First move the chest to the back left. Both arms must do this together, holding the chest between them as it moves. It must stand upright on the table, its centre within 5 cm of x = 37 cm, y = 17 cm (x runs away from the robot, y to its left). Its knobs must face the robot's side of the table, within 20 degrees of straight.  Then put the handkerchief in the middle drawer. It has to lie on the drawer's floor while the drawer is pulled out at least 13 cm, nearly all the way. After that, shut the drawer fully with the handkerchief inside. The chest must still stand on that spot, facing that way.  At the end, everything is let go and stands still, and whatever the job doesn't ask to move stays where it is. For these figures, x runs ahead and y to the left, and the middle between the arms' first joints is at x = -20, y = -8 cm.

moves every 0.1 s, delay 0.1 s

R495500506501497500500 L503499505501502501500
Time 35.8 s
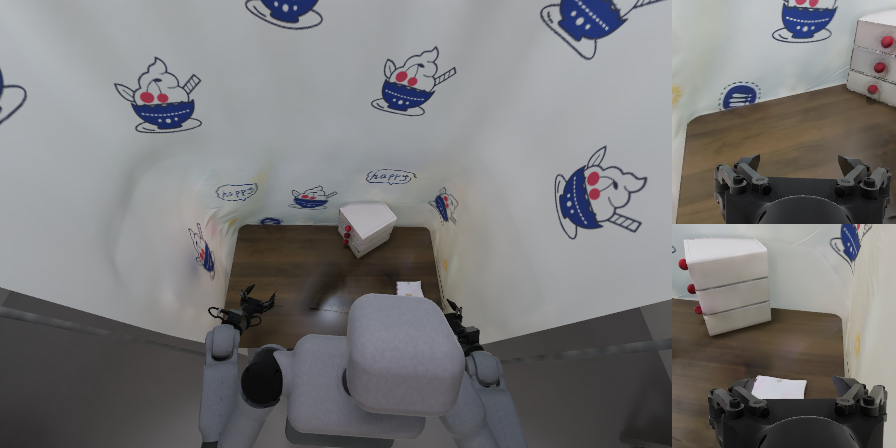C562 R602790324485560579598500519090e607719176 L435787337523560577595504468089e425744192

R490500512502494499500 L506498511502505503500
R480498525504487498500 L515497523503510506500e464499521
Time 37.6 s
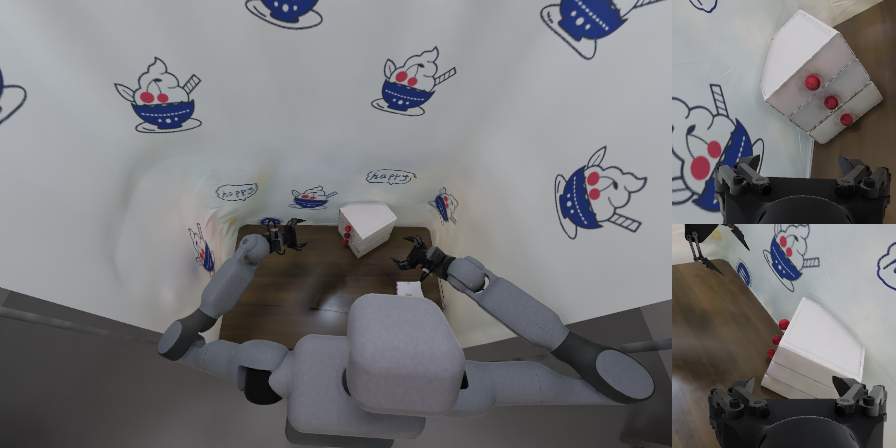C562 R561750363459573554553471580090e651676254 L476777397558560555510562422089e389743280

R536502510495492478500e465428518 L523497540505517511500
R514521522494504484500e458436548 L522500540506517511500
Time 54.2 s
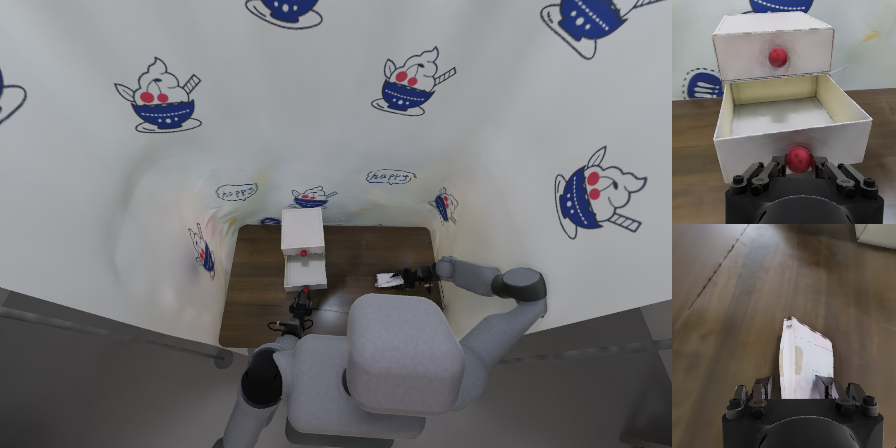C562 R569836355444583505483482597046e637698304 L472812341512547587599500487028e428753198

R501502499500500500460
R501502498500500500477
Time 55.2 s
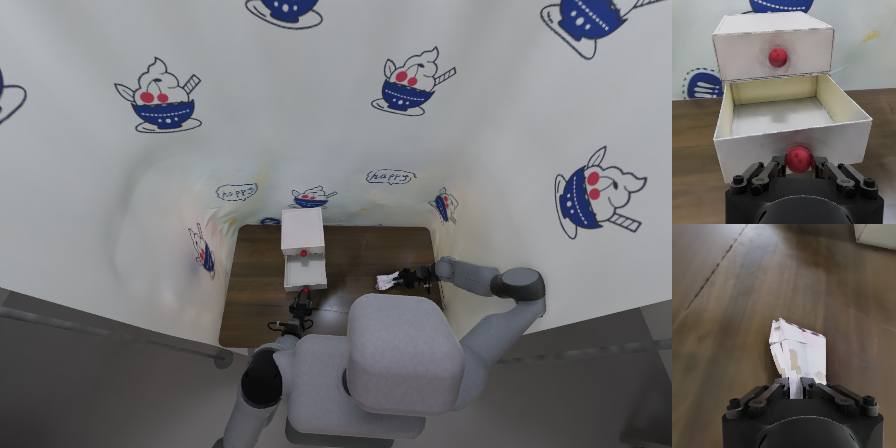C562 R568837355444582506483482597013e636698305 L472812341512547587599500487028e428753198

hold
R499489500
R497479500499501500490
R491459501
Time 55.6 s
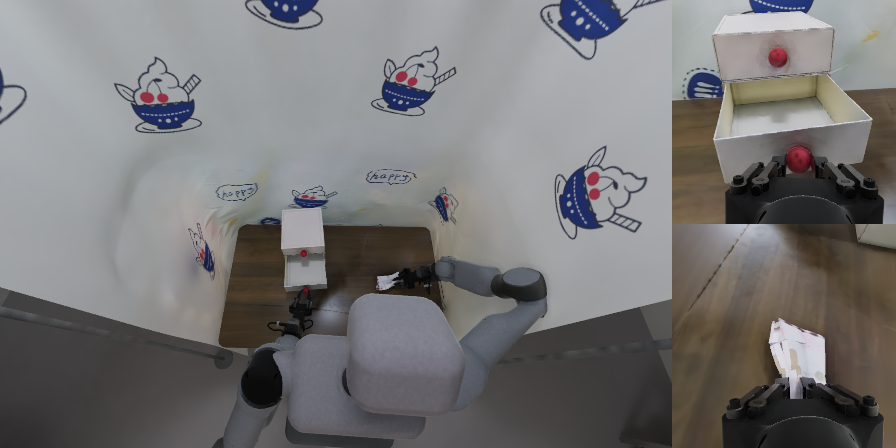C562 R569835354445583505483483597013e637697304 L472812341512547587599500487028e428753198

R485443504500502502490
R476435507501503502490
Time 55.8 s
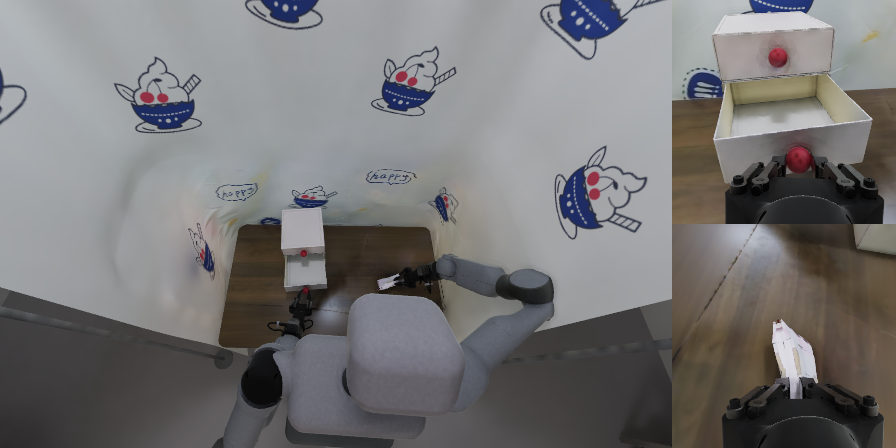C562 R568828353445584504484485598012e639693301 L472812341512547587599500487028e428753198

R471437507501503502490
R461441504500502503490
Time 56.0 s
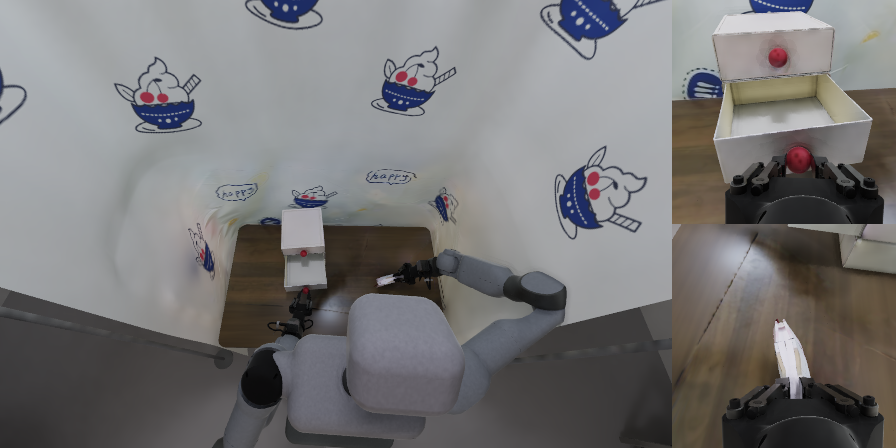C562 R564816354446584505486486598012e641687297 L472812341512547587599500487028e428753198

R455445505500502502490
R447453503500501502490
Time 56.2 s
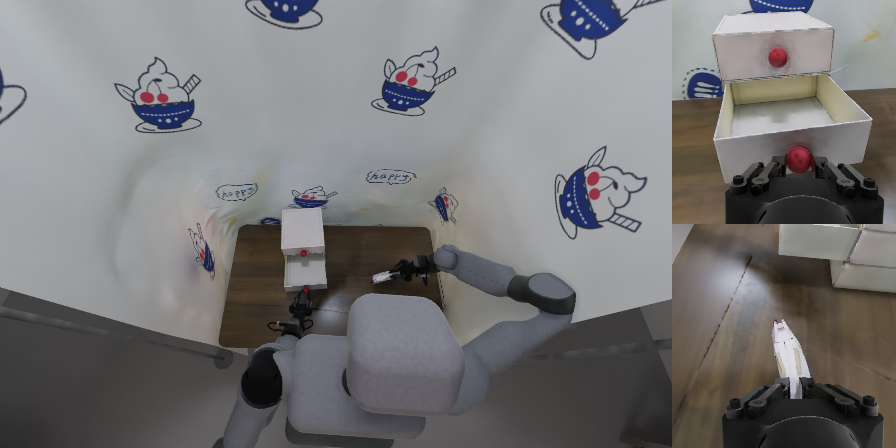C562 R557806355445583505489487599012e641683295 L472812341512547587599500487028e428753198

R440459501500500502490e487489514
R435469500500501501490e481493522
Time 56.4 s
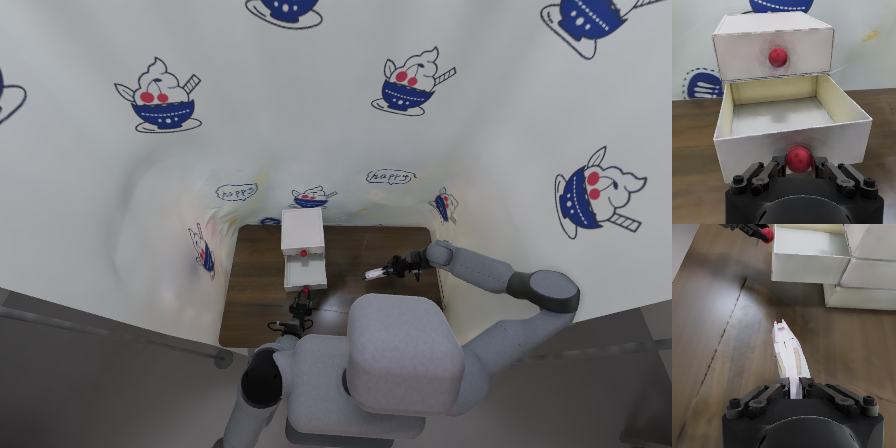C562 R548798355445583505491488599012e639680297 L472812341512547587599500487028e428753198

R431474500500501502490
R430479496499500502490
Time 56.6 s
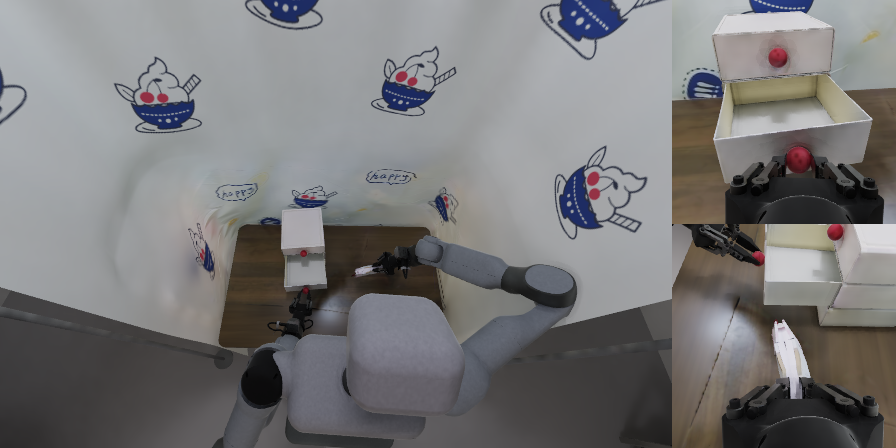C562 R536793357445583506494488599012e635678301 L472812341512547587599500487028e428753198

R431481497499500501490
R431484496499500501490
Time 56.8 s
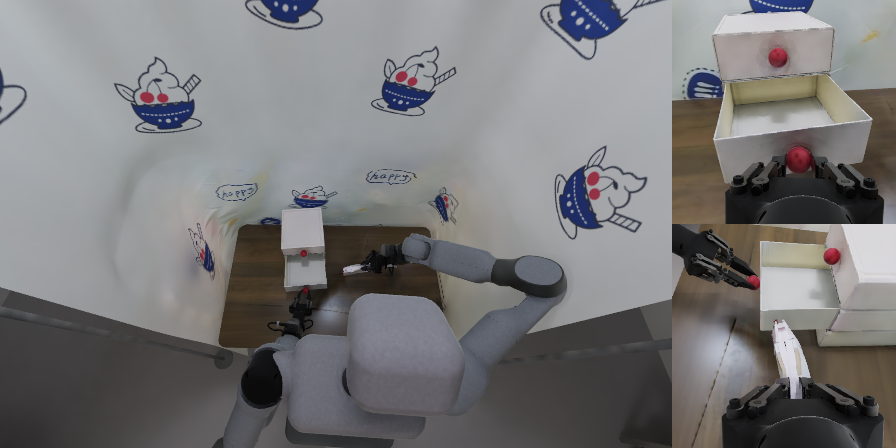C562 R523790357445583506496490599012e630677308 L472812341512547587599500487028e428753198

R430487496499500502490
R431492497499500501490
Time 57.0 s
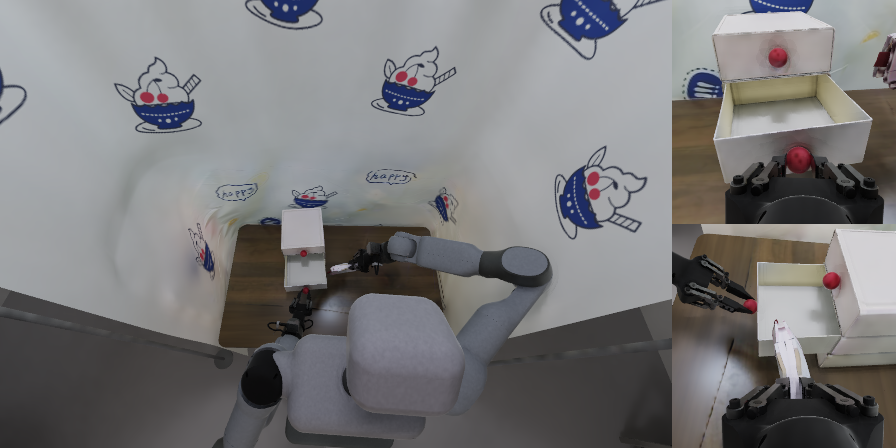C562 R511787357445583506497491600012e623677315 L472812341512547587599500487028e428753198

R432494497499500501490
R431497496500500501490
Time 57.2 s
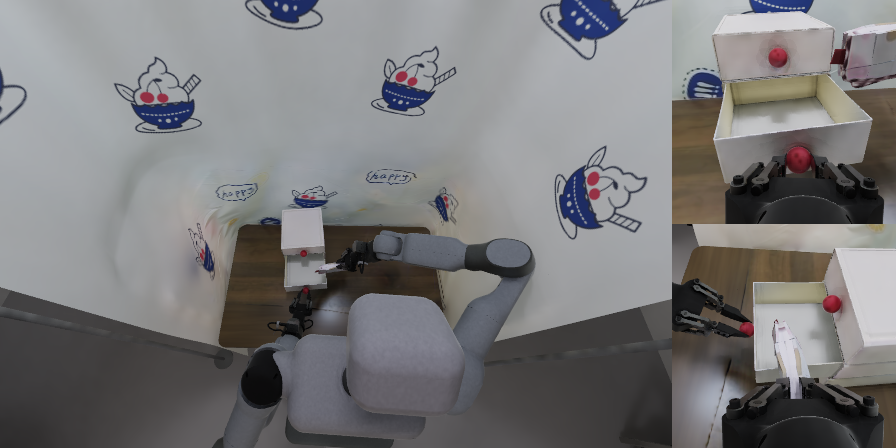C562 R499786357445583506499492600012e614678321 L472812341512547587599500487028e428753198

R433500497500500501490
R445501496
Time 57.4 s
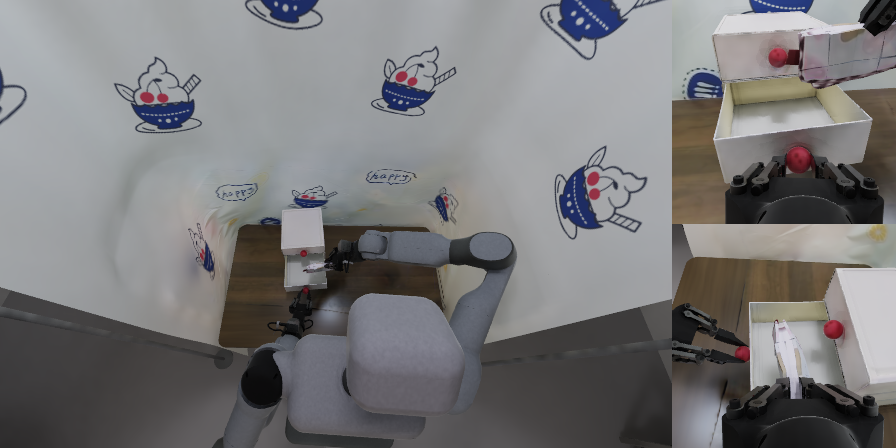C562 R487787358445584506500492600012e605679327 L472812341512547587599500487028e428753198

R459500497499500502490
R478499499e480497506
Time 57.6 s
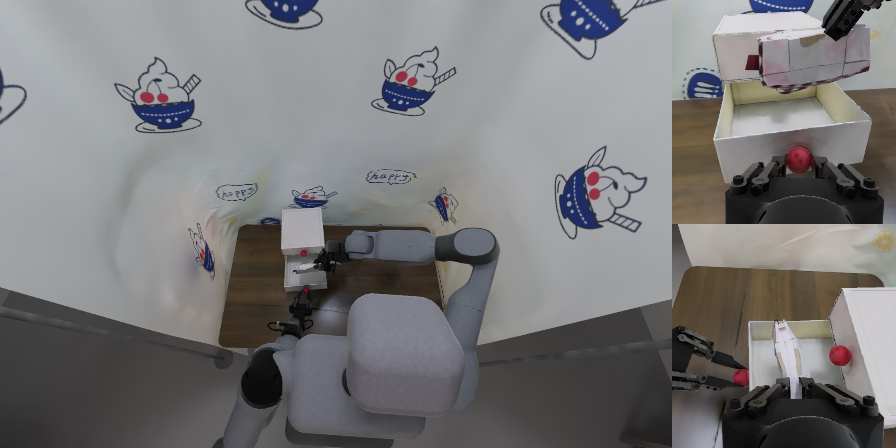C562 R477787357445583506499493600012e598681331 L472812341512547587599500487028e428753198

R489497499e490494502
R496497502
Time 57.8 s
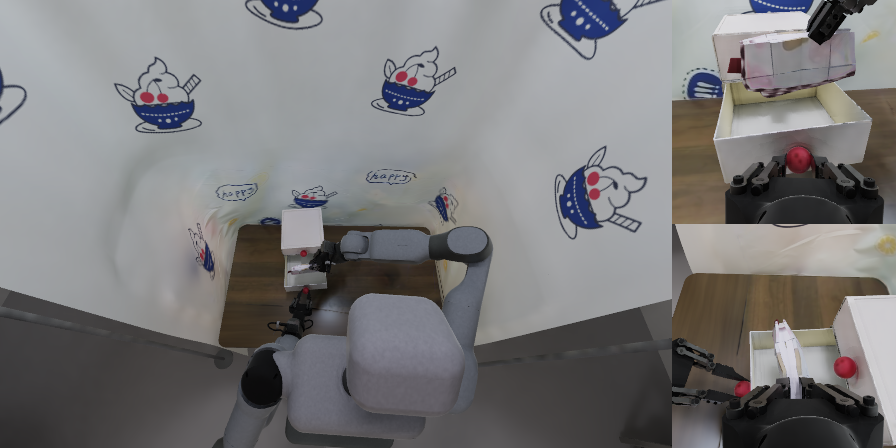C562 R474788357444583505500494600012e595681332 L472812341512547587599500487028e428753198

R496495502
R496496502
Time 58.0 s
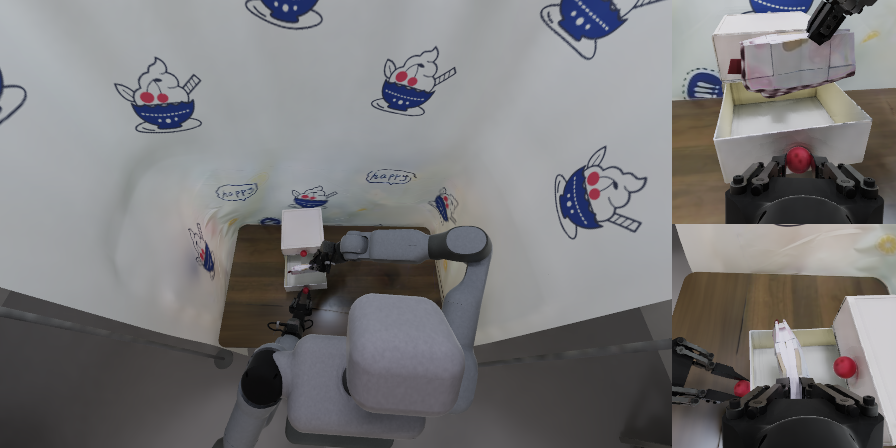C562 R474788357445583505500494600012e594680332 L472812341512547587599500487028e428753198

R496496502
R497496501
R498497500
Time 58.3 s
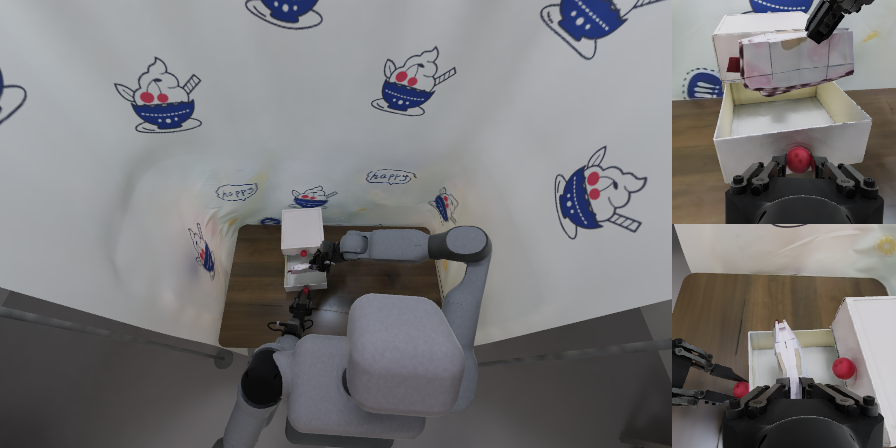C562 R474788357444583505500493600012e594680332 L472812341512547587599500487028e428753198

R499498500
hold
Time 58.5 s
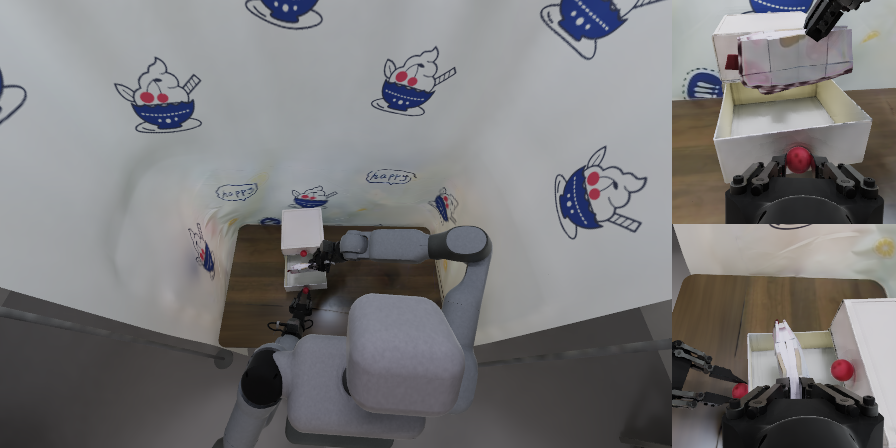C562 R473787357444583506500493600012e594680332 L472812341512547587599500487028e428753198

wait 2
R498509501501500500490
R497517503
